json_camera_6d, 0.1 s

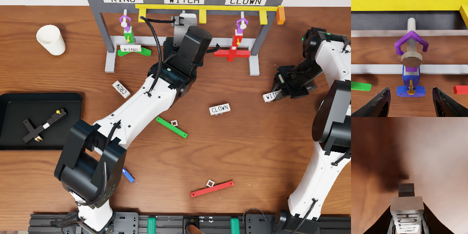R 314 -69 928, -34 42 84, 29 90 -33, 22. L 23 -211 811, 2 -62 79, 100 2 -1, 44. Camera 892, 0 -34 -94
{"right": {"position": [0.314, -0.069, 0.928], "rotation": [0.894, -0.136, 0.426, 0.293, 0.898, -0.328], "gripper": 0.022}, "left": {"position": [0.023, -0.211, 0.811], "rotation": [0.008, -0.787, -0.618, 1.000, 0.017, -0.008], "gripper": 0.044}}

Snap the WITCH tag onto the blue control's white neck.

{"right": {"position": [0.297, -0.084, 0.900], "rotation": [0.896, -0.149, 0.418, 0.274, 0.927, -0.257], "gripper": 0.005}, "left": {"position": [0.023, -0.211, 0.811], "rotation": [0.007, -0.786, -0.618, 1.000, 0.017, -0.009], "gripper": 0.044}}
